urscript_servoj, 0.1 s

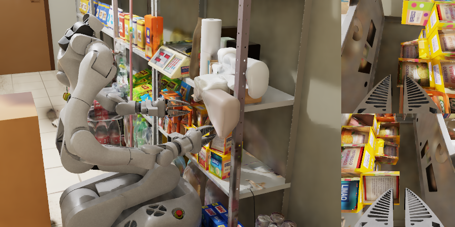R joints -110 -29 5 -115 -68 15 -16, 481 -182 225, 91 42 0, 0 0 100, 29. L joints 96 57 26 -120 46 16 25, 502 147 227, 92 -40 0, -3 -8 -100, 30. Camera -303 -1646 915, 35 87 -34, 93 -37 0
servoj([-1.9195, -0.5121, 0.0829, -2.0159, -1.1884, 0.2614, -0.2738]) # right
rq_move(193) # right
servoj([1.6831, 0.9982, 0.4475, -2.0958, 0.8089, 0.2705, 0.4431]) # left
rq_move(191) # left

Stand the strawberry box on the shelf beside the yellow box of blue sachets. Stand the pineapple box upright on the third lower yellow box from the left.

servoj([1.6566, 0.9815, 0.4704, -2.0858, 0.8535, 0.2972, 0.4249]) # left
